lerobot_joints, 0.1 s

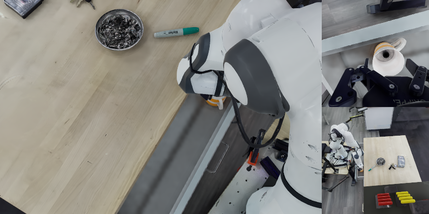R joints -12 21 -16 -152 32 171 -52, 331 -235 -80, 0 -2 -100, 13 99 -2, 88. Camera 157 287 1057, 23 -30 -93, -79 -61 0
{"j1.pos": -12.2, "j2.pos": 20.5, "j3.pos": -15.6, "j4.pos": -151.9, "j5.pos": 32.4, "j6.pos": 171.1, "j7.pos": -51.8, "grip.pos": 100}

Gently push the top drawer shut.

{"j1.pos": 1.6, "j2.pos": 6.2, "j3.pos": -34.6, "j4.pos": -157.0, "j5.pos": 10.1, "j6.pos": 161.3, "j7.pos": -35.8, "grip.pos": 68}
